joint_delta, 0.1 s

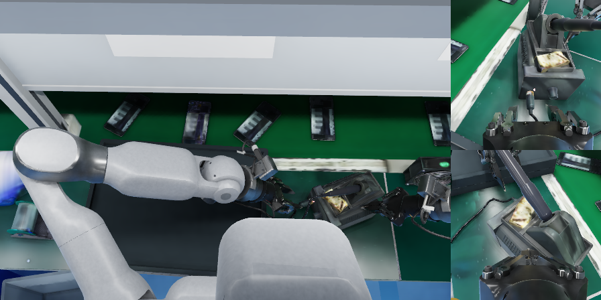R joints -152 18 121 118 40 -23 -70, 307 -313 101, 20 54 -81, 94 -35 0, 0. L joints 128 60 -92 -123 -119 22 -12, 331 -138 83, 10 -65 -75, -92 -34 17, 45. Camera -10 25 1110, 43 3 -90, 3 -100 -2

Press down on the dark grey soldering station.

R497502495498498507504500 L500500500500500500500499
